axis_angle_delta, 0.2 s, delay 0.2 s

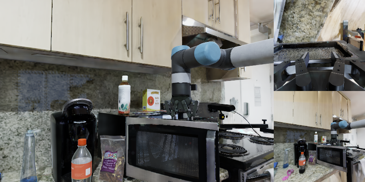R 482 -162 277, 0 0 -100, -100 7 0, 48. Camera 320 519 365, 47 -88 5, -88 -47 0

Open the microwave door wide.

position: 0.2 4.9 0.1; rotation: 0.01 0.00 -1.00 11.5; gripper: 4.8
